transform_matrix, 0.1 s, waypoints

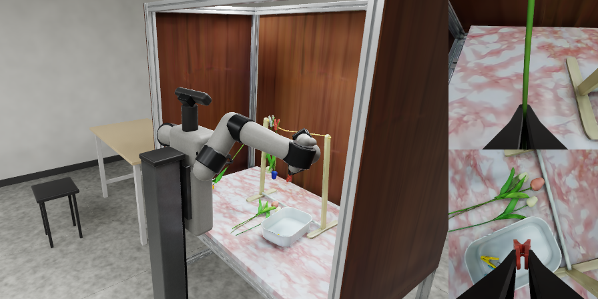R 471 -141 287, 17 50 -85, 95 -32 0, 12. L 525 313 188, 85 -9 -53, -10 -99 0, 3. Base. Camera -650 -967 895, 62 71 -34, 75 -66 0
right matrix: 0.266 0.949 0.170 0.471 0.807 -0.316 0.498 -0.141 0.526 0.005 -0.850 0.287; gripper: 0.012
left matrix: 0.524 -0.100 0.846 0.525 -0.050 -0.995 -0.087 0.313 0.850 0.003 -0.527 0.188; gripper: 0.003
base: 0.000 0.000 0.000

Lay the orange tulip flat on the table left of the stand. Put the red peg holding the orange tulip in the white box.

right matrix: 0.345 0.922 0.178 0.484 0.831 -0.388 0.398 -0.168 0.436 0.011 -0.900 0.196; gripper: 0.000
left matrix: 0.740 -0.109 0.664 0.522 -0.075 -0.994 -0.080 0.367 0.669 0.009 -0.744 0.138; gripper: 0.000
base: -0.001 0.000 -0.001
